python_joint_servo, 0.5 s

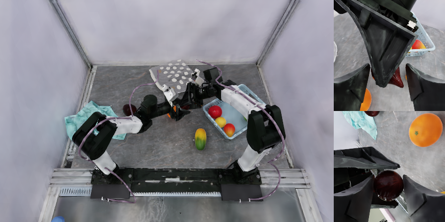R joints 22 99 74 -31 -45 32, 313 -45 179, 13 79 -59, 13 -61 -78, 49. L joints -40 96 42 48 28 -4, 302 -48 183, 38 -92 -7, -92 -39 12, 68. Camera -165 16 950, 50 2 -87, 0 -100 -3
right.servo_j([0.376, 1.720, 1.286, -0.535, -0.779, 0.551])
right.gripper.move(0.049)
left.servo_j([-0.697, 1.669, 0.736, 0.845, 0.492, -0.074])
left.gripper.move(0.068)

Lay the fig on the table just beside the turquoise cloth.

right.servo_j([0.376, 1.716, 1.286, -0.539, -0.778, 0.547])
right.gripper.move(0.043)
left.servo_j([-0.698, 1.668, 0.733, 0.853, 0.489, -0.072])
left.gripper.move(0.043)
